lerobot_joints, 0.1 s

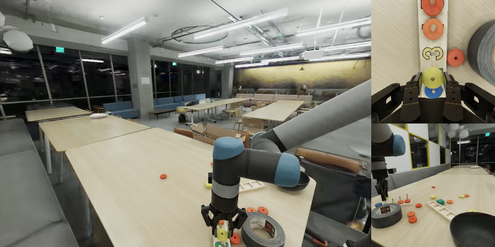R joints -176 -82 119 -127 -90 75, 461 166 64, 0 -1 -100, -94 -33 0, 34. Camera 401 542 511, 42 -87 -26, -90 -43 -1
{"j1.pos": -175.9, "j2.pos": -81.9, "j3.pos": 119.2, "j4.pos": -127.4, "j5.pos": -90.3, "j6.pos": 74.9, "grip.pos": 40}

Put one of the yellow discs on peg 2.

{"j1.pos": -175.9, "j2.pos": -81.8, "j3.pos": 119.4, "j4.pos": -127.5, "j5.pos": -90.2, "j6.pos": 74.9, "grip.pos": 0}
